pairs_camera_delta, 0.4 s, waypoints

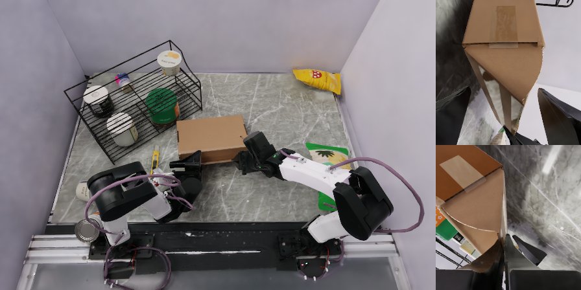R 66 55 995, -27 0 96, 11 99 3, 2. L -74 59 997, -2 -71 70, 0 -70 -71, 85. Camera 963, 2 -51 -86

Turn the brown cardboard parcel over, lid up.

R: position x=+0 y=+1 z=+0 rotation rx=-0.1 ry=+0.0 rz=-0.1 grip=-2 | L: position x=+8 y=-26 z=+24 rotation rx=+0.1 ry=+0.1 rz=+0.6 grip=-40
